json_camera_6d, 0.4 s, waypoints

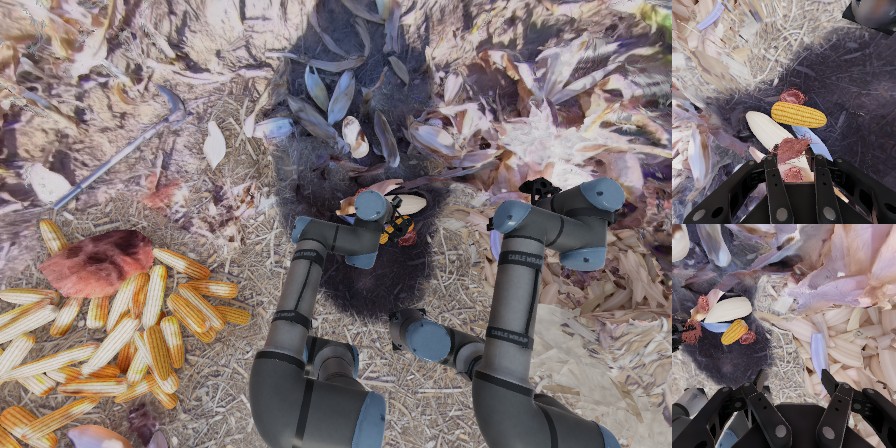R 501 17 925, -19 26 95, 98 12 17, 87. L 177 -26 1029, 31 7 95, -67 72 17, 44. Camera 1144, 4 -17 -98
{"right": {"position": [0.501, 0.017, 0.925], "rotation": [0.071, -0.958, 0.277, 0.979, 0.120, 0.166], "gripper": 0.087}, "left": {"position": [0.177, -0.026, 1.029], "rotation": [0.672, 0.691, -0.268, -0.674, 0.720, 0.167], "gripper": 0.044}}

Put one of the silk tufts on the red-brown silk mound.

{"right": {"position": [0.501, 0.017, 0.925], "rotation": [0.071, -0.958, 0.277, 0.979, 0.120, 0.166], "gripper": 0.087}, "left": {"position": [0.179, -0.033, 0.989], "rotation": [0.671, 0.691, -0.268, -0.673, 0.720, 0.169], "gripper": 0.005}}
